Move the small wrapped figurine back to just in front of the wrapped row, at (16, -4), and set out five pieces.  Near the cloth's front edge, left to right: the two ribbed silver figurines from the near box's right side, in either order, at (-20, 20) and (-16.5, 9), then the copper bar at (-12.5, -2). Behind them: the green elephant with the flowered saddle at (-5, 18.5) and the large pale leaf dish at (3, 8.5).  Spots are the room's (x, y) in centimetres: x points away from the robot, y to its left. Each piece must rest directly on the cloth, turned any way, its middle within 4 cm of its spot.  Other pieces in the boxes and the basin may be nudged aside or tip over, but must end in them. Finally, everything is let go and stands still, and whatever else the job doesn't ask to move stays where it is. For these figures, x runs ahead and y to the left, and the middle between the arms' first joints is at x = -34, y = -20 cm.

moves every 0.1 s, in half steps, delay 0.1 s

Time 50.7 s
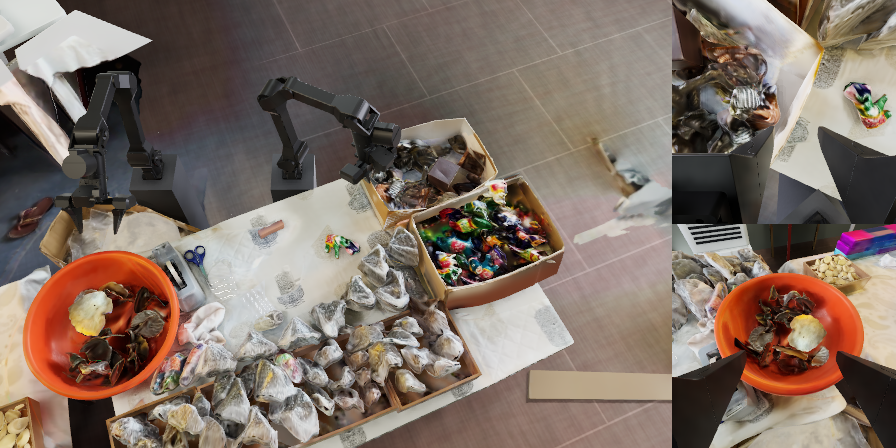C563 R351821407498563423400497500085 L531848470520596483437499422040

L558558631523450534500
L542556627520454533500
L522538589512470524500
L507516539505488510500
L502502507
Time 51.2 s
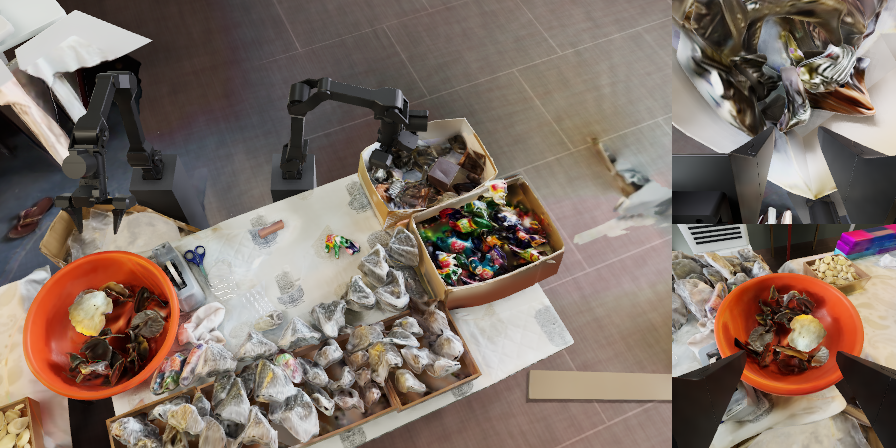C563 R351821407498563423400497500085 L540859496500600502466501406040

hold
hold
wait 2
L502512501
L501524503500498500500
L499524502
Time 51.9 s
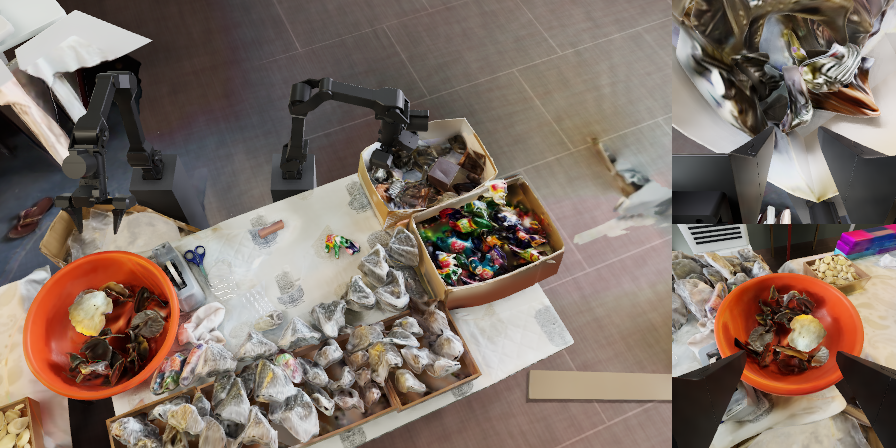C563 R351821407498563423400497500085 L541861496499600502467501406040

L499526502
L499528502500496500500
L500524500
L502518501
L500514500
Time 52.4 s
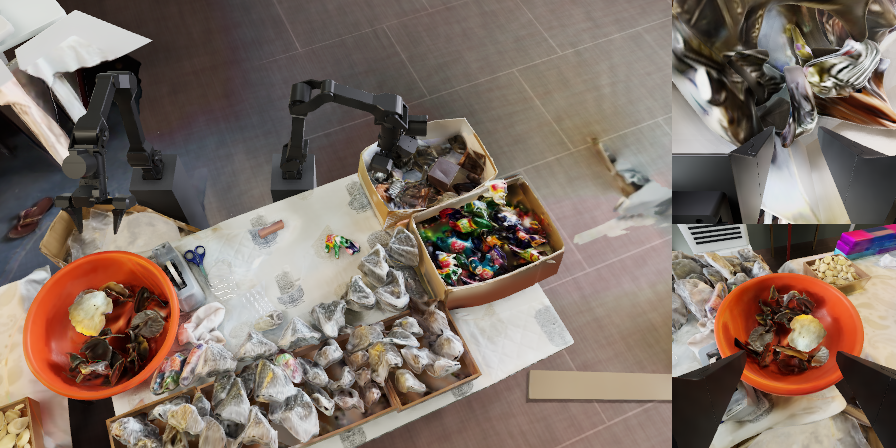C563 R351821407498563423400497500085 L541867496500600501469501405040

L500510500500500500460
L498504499499500502460
L500502500499500502476
L500500500500500500487
L500500500500500500487
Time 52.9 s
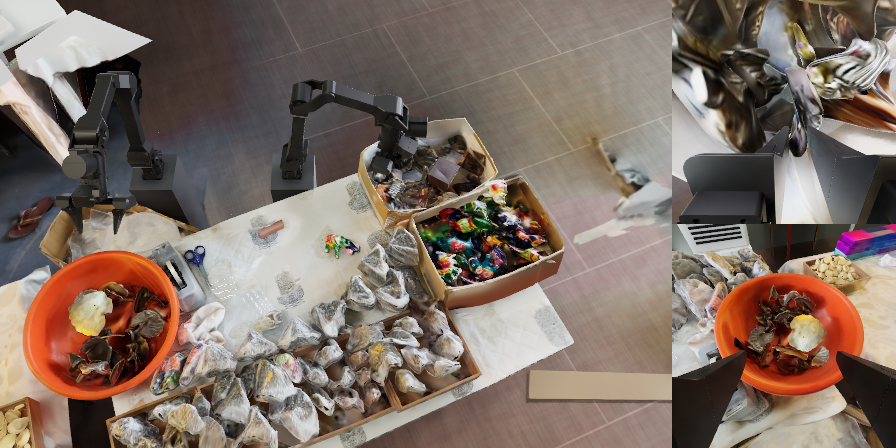C563 R351821407498563423400497500085 L541868496499600501469501405014

L500502500500500500487
L500490500
L498478499
L500468500
L502466501
L502478501
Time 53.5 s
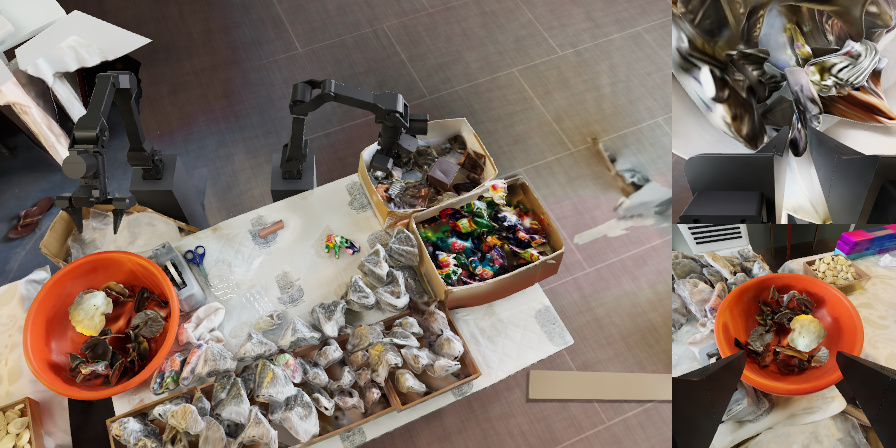C563 R351821407498563423400497500085 L541864496499600501469501405014

L500480500
L500476500
L502480501
L500480500
L499474502
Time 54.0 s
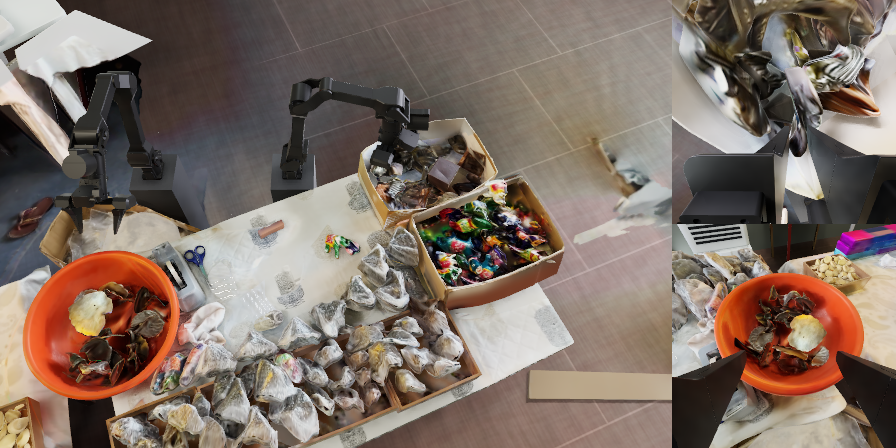C563 R351821407498563423400497500085 L541859496499600501469501405014

L500480500
L502492501
hold
hold
hold
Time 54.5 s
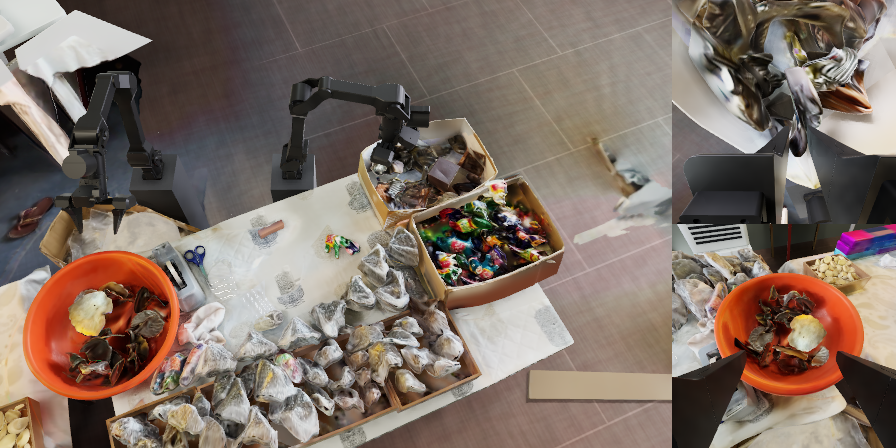C563 R351821407498563423400497500085 L541856496499600501469501405014

hold
L497490501501502496490
L491462501505508487490
L480426501510514474490
L467398503514520463490
L455388507516520457490
L443390509516520457490
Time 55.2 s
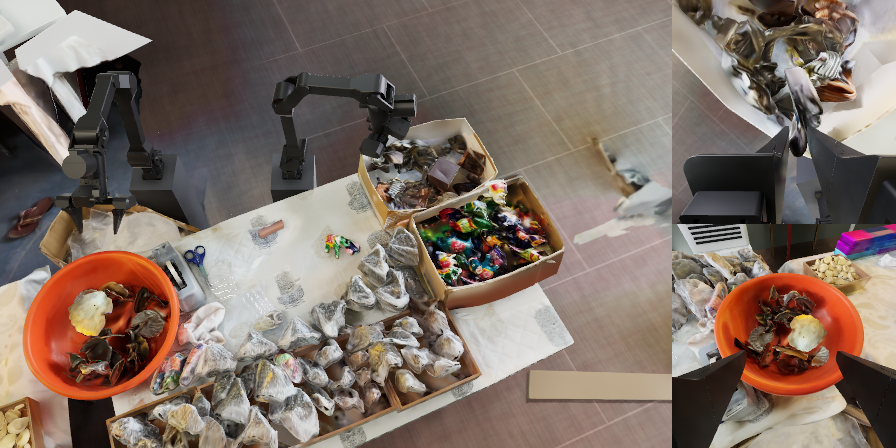C563 R351821407498563423400497500085 L536841496519598507460514409014

L440402512515516461490
L446424512510512467490
L464454510506508479490
L485480505504504491490
L497496501
